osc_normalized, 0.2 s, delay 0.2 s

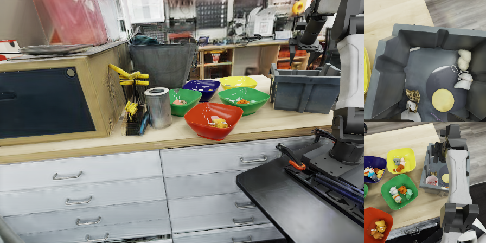R 390 -293 192, 42 -27 -87, -62 -78 -6, 74. Camera -182 564 386, 82 -33 -48, -41 -91 -6

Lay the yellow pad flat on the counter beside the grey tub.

[-0.051, -0.054, -0.113, 0.032, 0.053, -0.038, -1.00]
